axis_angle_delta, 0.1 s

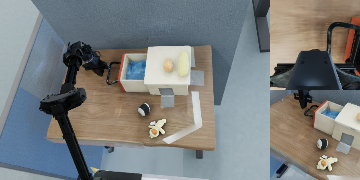R 423 108 52, 0 -15 -99, 2 -99 15, 0. Camera 12 -251 767, 42 26 -87, 15 -97 -21

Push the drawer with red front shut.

position: 0.0 0.2 -0.8; rotation: -0.59 0.80 0.12 0.8
